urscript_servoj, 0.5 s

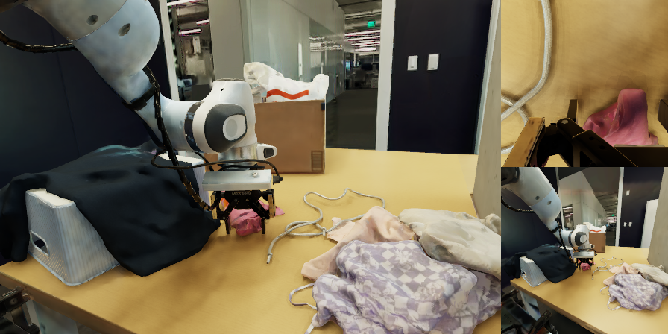R joints -10 59 8 -75 -10 137 -24, 745 -51 9, 5 0 -100, -42 91 -2, 80. Camera 190 -442 359, 80 53 -27, 53 -84 -6
servoj([-0.1786, 1.0293, 0.1432, -1.3170, -0.1676, 2.3914, -0.4214])
rq_move(24)

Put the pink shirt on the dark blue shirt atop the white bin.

servoj([-0.1786, 1.0228, 0.1434, -1.3226, -0.1672, 2.3902, -0.4212])
rq_move(178)
